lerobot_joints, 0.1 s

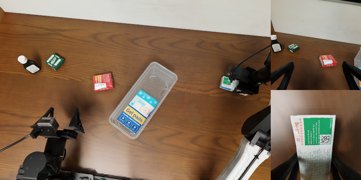R joints -23 152 138 -78 -10 -99, 472 -418 16, 3 17 -98, 97 -26 -2, 50. L joints 0 2 1 -7 -3 -7, 243 260 176, 99 6 -12, 7 -99 11, 89. Camera 156 -1 761, 31 5 -95, 12 -99 -1
{"right_j1.pos": -22.7, "right_j2.pos": 152.3, "right_j3.pos": 138.3, "right_j4.pos": -77.5, "right_j5.pos": -10.2, "right_j6.pos": -99.3, "right_grip.pos": 56, "left_j1.pos": -0.5, "left_j2.pos": 1.8, "left_j3.pos": 1.4, "left_j4.pos": -7.0, "left_j5.pos": -2.7, "left_j6.pos": -7.4, "left_grip.pos": 100}

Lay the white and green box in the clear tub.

{"right_j1.pos": -22.6, "right_j2.pos": 152.4, "right_j3.pos": 139.1, "right_j4.pos": -78.2, "right_j5.pos": -10.2, "right_j6.pos": -99.3, "right_grip.pos": 43, "left_j1.pos": -0.5, "left_j2.pos": 1.8, "left_j3.pos": 1.4, "left_j4.pos": -7.0, "left_j5.pos": -2.7, "left_j6.pos": -7.4, "left_grip.pos": 100}
